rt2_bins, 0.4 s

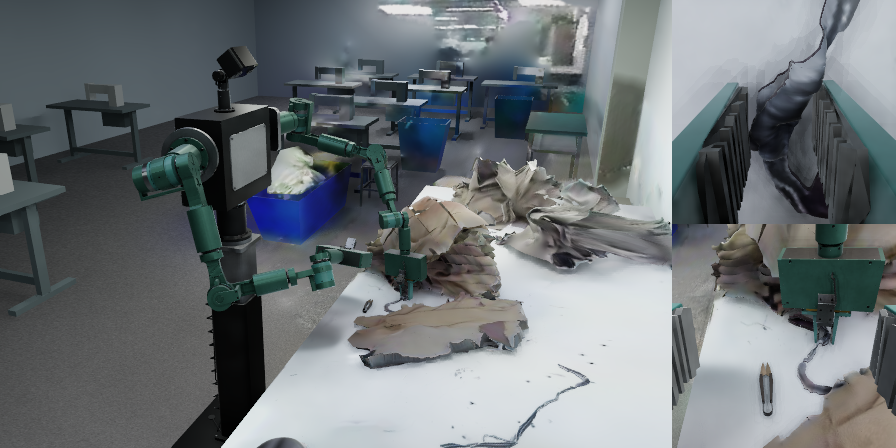R 416 -15 272, 8 94 -34, 100 -9 0, 62. L 518 255 20, 8 -2 -100, -96 27 -8, 23. Camera 949 -1676 1015, -32 88 -34, 94 34 0

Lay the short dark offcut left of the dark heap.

0 128 128 128 128 128 128 60 129 126 136 128 128 128 255
